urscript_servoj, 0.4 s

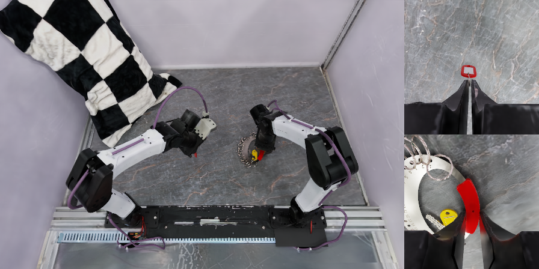R joints 22 98 57 -42 11 37, 268 -205 16, 19 -11 -97, -28 -96 6, 18. L joints -42 85 58 -33 5 9, 241 73 92, 30 -40 -86, -79 -61 1, 2. Camera -167 14 956, 48 3 -88, 1 -100 -3
servoj([0.3817, 1.7047, 0.9964, -0.7271, 0.1921, 0.6520]) # right
rq_move(202) # right
servoj([-0.7335, 1.4878, 1.0118, -0.5754, 0.0828, 0.1485]) # left
rq_move(249) # left

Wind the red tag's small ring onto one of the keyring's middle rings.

servoj([0.5585, 1.7631, 1.1287, -0.8663, 0.2883, 1.2818]) # right
rq_move(255) # right
rq_move(255) # left
